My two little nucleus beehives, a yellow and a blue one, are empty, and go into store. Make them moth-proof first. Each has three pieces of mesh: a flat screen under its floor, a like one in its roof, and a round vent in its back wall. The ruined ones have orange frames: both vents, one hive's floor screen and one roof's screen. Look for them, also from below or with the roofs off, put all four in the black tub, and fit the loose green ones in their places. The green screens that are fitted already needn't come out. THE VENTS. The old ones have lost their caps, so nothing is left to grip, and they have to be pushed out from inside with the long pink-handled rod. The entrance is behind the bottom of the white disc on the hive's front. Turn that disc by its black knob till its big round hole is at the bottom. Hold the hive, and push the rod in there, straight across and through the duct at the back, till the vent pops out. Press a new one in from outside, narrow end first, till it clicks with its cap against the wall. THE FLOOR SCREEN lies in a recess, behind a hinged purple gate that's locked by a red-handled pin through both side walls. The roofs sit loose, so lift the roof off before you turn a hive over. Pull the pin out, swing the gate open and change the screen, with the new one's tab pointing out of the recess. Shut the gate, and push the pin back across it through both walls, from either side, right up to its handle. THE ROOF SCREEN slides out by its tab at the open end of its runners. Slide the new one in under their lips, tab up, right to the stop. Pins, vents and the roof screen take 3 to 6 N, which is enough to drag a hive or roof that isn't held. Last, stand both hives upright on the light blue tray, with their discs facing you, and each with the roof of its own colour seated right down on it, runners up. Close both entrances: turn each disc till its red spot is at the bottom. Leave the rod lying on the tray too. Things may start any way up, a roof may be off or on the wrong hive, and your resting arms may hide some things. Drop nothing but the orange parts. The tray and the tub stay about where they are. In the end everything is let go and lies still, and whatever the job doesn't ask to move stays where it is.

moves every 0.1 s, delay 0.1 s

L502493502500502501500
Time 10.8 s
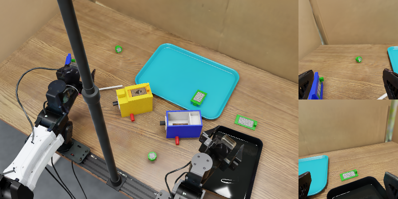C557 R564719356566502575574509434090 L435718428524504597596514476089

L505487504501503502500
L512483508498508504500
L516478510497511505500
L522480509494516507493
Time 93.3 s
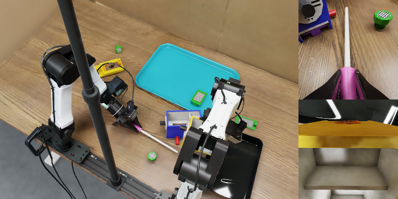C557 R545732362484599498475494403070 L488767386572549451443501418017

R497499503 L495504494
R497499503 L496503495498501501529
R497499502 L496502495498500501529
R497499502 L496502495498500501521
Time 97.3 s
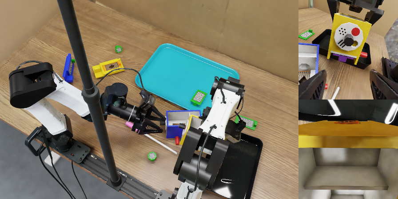C557 R544731362483598499474495404070 L511728370593520471478468408056

L509486503501497496500
L509486502501497496500
L509486502501497496500
L507489502501498497500
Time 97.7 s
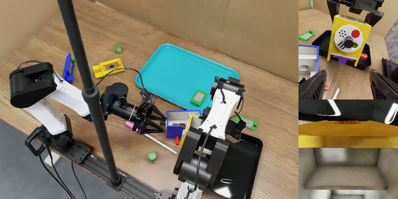C557 R544731362483598499474495404070 L512727370594520471478469408056

L504493502
L502496501
L501498500
L501498500
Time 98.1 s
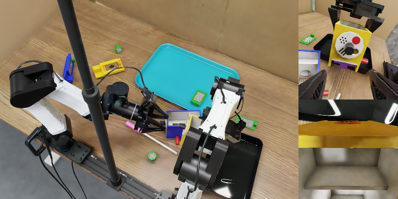C557 R544731362483598499474495404070 L513725371595518473479469407056

hold
hold
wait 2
L502503499502500501496
L504506498504501502500
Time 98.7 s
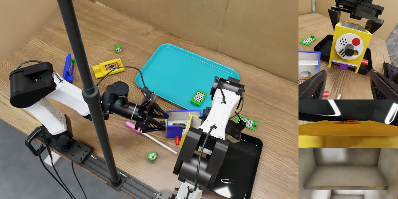C557 R544731362483598499474495404070 L513724371595518473479470407055

L511505497505501502490
L515505496506501503492
L519504496506501502489
L521503496506500501492
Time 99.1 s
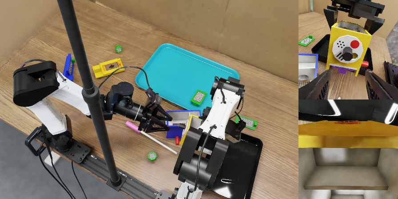C557 R544731362483598499474495404070 L518724369594520472477473407041

L520503497504499500492
L519501497501499499495
L516501498
L514504498
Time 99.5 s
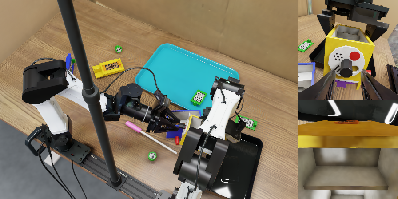C557 R544731362483598499474495404070 L524724368594519472477475406033

L510505498
L507505499
L504504500
L502503501
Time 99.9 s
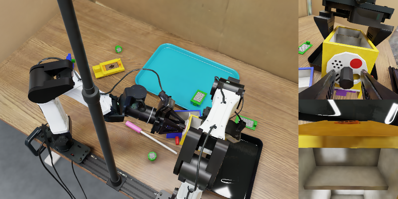C557 R544731362483598499474495404070 L527724367594519472477475406033

L501503500
L501503500
L500503500500500501473
L500503500500500501473
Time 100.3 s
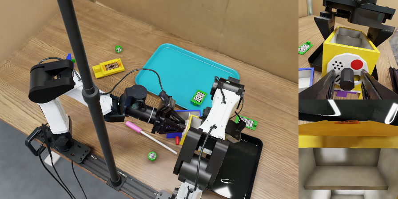C557 R544731362483598499474495404070 L528724367594519472477475406025

L500502500500500501490
L500502500500500500491
L500502500500500500491
L500502500500500501491
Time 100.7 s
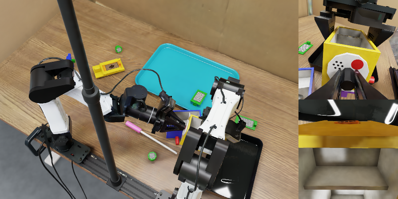C557 R544731362483599499474495404070 L528724367594519473478475406016

L499502500518503496490
L499502500537506490490
L499502500553509485490
L499502500561511483490
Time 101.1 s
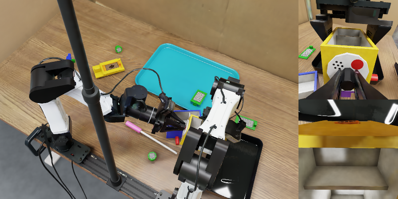C557 R544731362483599499474495404070 L528724367594519473472500404016

L499502500565511482490
L499502500567512482490
L499502500549509487490
L499502501531505492490
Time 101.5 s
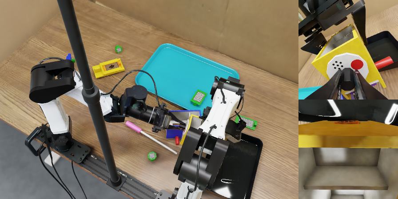C557 R544731362483599499474495404070 L528724367594520473466557425016

L499501501516502496520
L499501501509501498520
L499502501505501499514
L499501500503501499500
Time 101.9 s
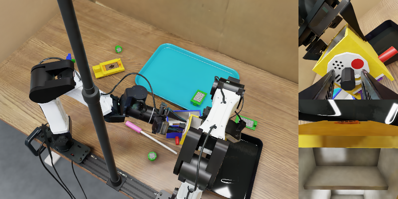C557 R544731363483598500474495404070 L528724367594520474467567433035

hold
hold
L490507503499500503500
L483512505498500505500
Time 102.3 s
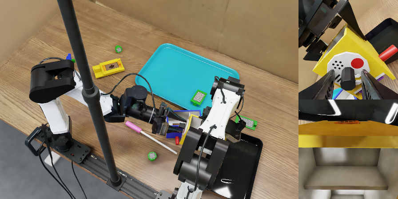C557 R544731363483598500474495404070 L528725367594520474467568434035

L482512504498501504500
L480502505
L479498505
L480497504
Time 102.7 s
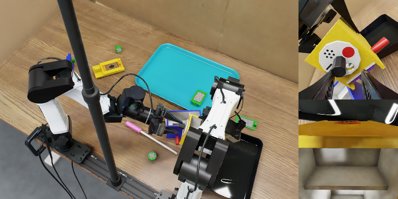C557 R544731363483598499475495403071 L523728368594524474465566434035

L481491505499500498500
L480485506500500497500
L484485506500500496500
L489488504501500496500
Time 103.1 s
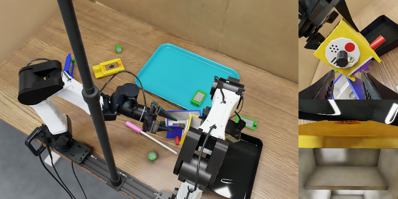C557 R544731363483598499475495403070 L520725370594522474466567434035

L492497502
L492499502
L493498502
L493499502
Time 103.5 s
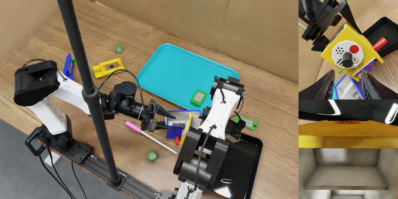C557 R544731363483598499475495403070 L519723370594521474467568435035

L493499502
L493499502
L496498501
L498499501
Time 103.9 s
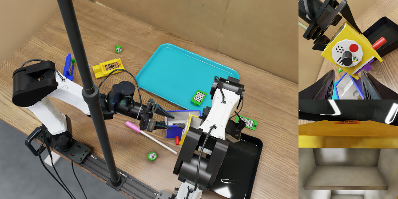C557 R544731363483598499474495403070 L518723370594520474467568435035

hold
hold
hold
hold
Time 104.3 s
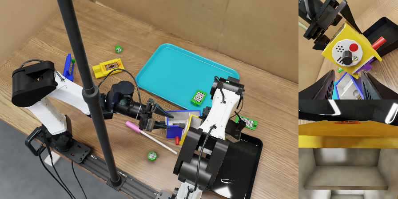C557 R544731363483598499474495404070 L517723370594520474467568435035

L495503503498500502500
L490507506497500504500
L481514511493501507500
L474520514491502510500
L478516509492502508500
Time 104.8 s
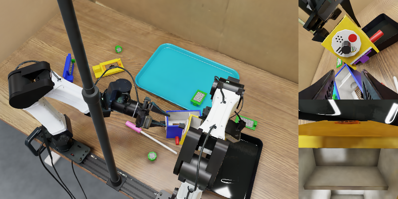C557 R544731363483598499474495404070 L513726374594524475465564432035

L477515507491504507505
L474517509490504508505
L469522513489504511500
L478513505492505506500
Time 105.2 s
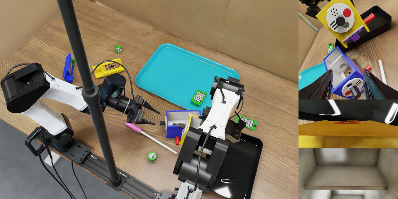C557 R544731362482598499474495404070 L502734381590534472458549423040

L481508508494506504500
L479511514493506506500
L478511520493506507500
L481506521495507503506
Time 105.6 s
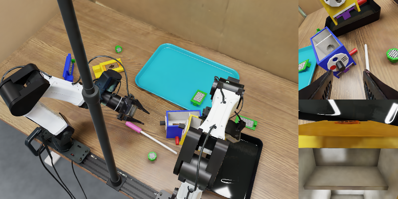C557 R544731362482598499474495404070 L494740385586541468453534418040

L480507520497507502506
L478510519497507502500
L486506516501507499500
L487508518503508498500
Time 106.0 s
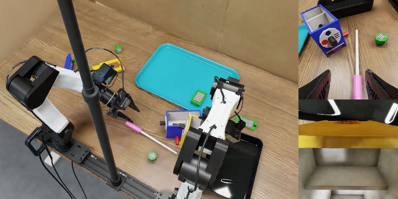C557 R544731362482598499474495404070 L483747391579547461449515415045

L483514518502507502500
L480519520501506504500
L487515518504506501500
L492518513504506501506
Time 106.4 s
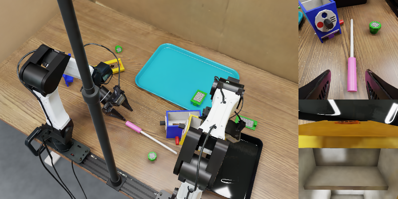C557 R544731362482598499474495404070 L477751395575549456446506416045

L494521509501506503506
L495519505499504504500
L500514500499503502500
L505509495499502500500
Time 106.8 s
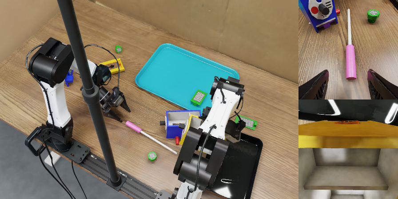C557 R544731362482598499474495404070 L474757396571551452443503418051

L506507492497502500500
L505507487494502501500
L505507484493502501500
L506506485493501501500
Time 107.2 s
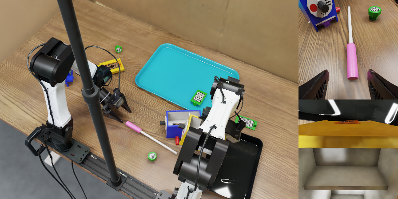C557 R544731362482598499474495404070 L475759396572552453443505418051

L506505484492501501500
L504505486492500501500
L503505488493500500500
L502504490493500500500
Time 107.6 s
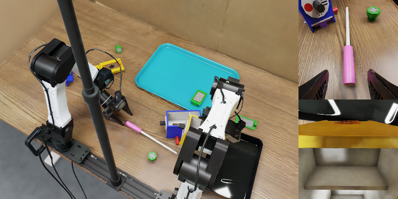C557 R544731362482598499474495404070 L476760394572551452443504418051

L502502491494501500500
L503502492495501500500
L502502492495502500500
L502501492495502501500
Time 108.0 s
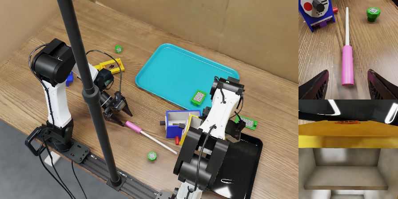C557 R544731362482598499474495404070 L476760393572550452443502418051

L502501495497501500500
L502499498
hold
hold
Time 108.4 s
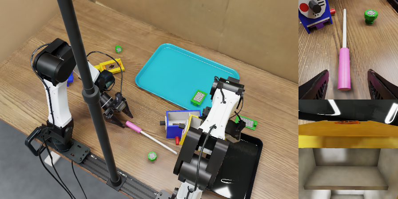C557 R544731362482598499474495404070 L477761392572548450443500418051

hold
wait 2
L503502500
L505503499
L509506496500499501500
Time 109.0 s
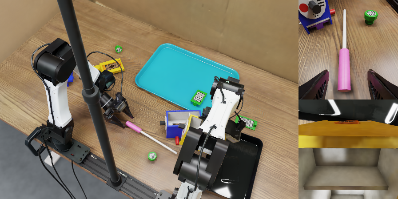C557 R544731362482598499474495404070 L478761392572548450442501418051

L511509493498497501500
L512512489497496503495
L510513488495496506495
L505510490494496507500
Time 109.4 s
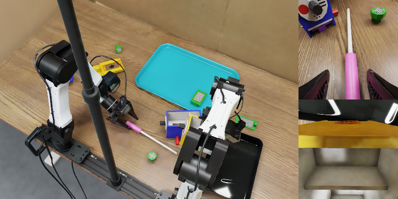C557 R544731362482598499474495404070 L483763391573549452443506418048

L504510493494496506500
L504509494496497504500
L504509493497498504500
L501507494498498504500
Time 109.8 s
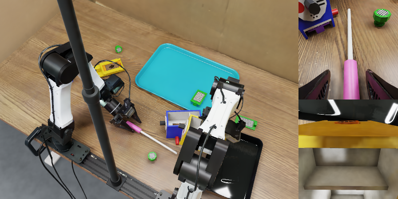C557 R544731362482598499474495404070 L486765389573548452444502417046

L501506496498498504500
L502507496499499503500
L502507496499499503500
L501507496499499503500
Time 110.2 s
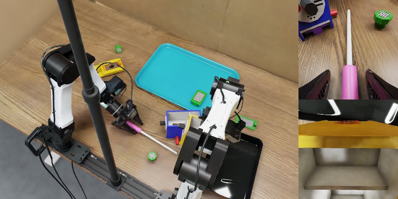C557 R544731362482598499474495404070 L488766387573548451444501417046

L500506496499499503500
L499505498
L498505499
L498504500
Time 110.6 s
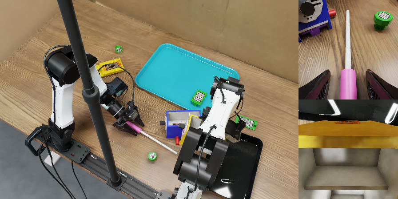C557 R544731362482598499474495404070 L488767386573547450444499417046

L498504500
L498504500
L498504500
L498503500
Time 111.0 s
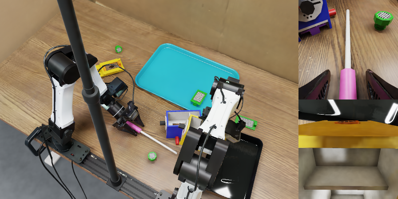C557 R544731362482598499474495404070 L488767386573548451444499417046

L498503500
L498503500
L498503500
L498503500
L499503500
L499503500
L498502500
L499502500
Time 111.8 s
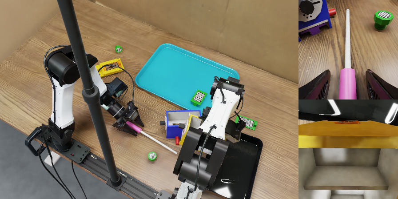C557 R544731362482598499474495404070 L488767386573548451444499417046

L499502501
L499502500
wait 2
L499501500500499501460
L499501500500499501460
L498502499500499501477
L498501499500500501483
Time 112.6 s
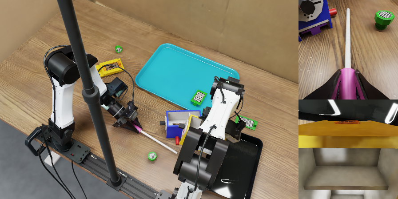C557 R544731362482598499474495404070 L488767386573548451445500417017

L498501499500500501483
L499501500500500501483
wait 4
R504506494499503498490 L505493506502500499490
R508511488497506496490 L510485511504500497490
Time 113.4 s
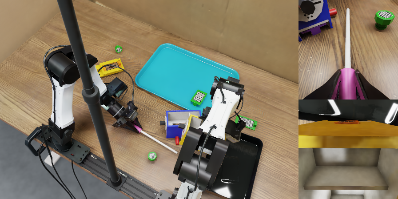C557 R543732362482598499474494404070 L488767386573548451445499417017

R504516484495511497490 L510478511504500497490
R503517485494515498490 L510473511505500496490
R500516486494518499490 L510462511505500494490
R499515486493519499490 L511454510504501492490
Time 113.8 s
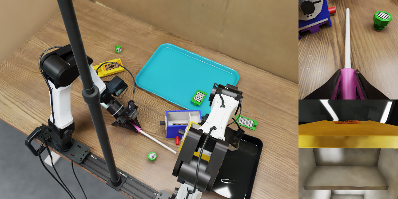C557 R543738357482598494464487407070 L487765386570553452446495416017

R500508490495517498490 L509445515504501489490
R502503495497514498490 L505441520505500486490
R503500499499510497490 L505448521506500485490
R503499500500506498490 L500449524506501485490
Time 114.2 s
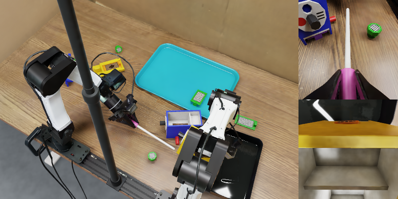C557 R542741355481598491453483413070 L485755387569554452447494416017

R503499500500504498490 L494447524504501487490
R503499500 L496449524506502485490
R503499500 L496449529507501487490
R503499500 L491451529504501491490
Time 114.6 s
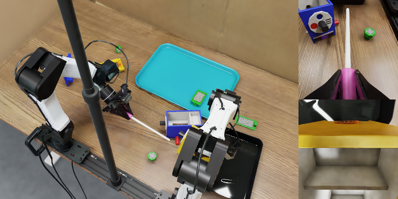C557 R542741355482598491450483415070 L479746391568555451448488415017

R502499500 L495459528505500490490
L506463520508501490490
L512466509505501493490
L514467506503500494490
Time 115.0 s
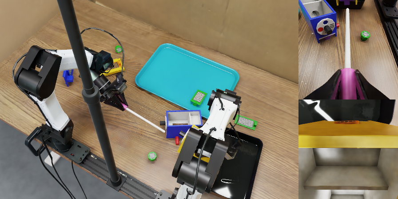C557 R543740355483598491449483416070 L475737395566556450448486416017

L516474503502499494490
L516482500501499495490
L515487498500499495490
L514488499499498495490
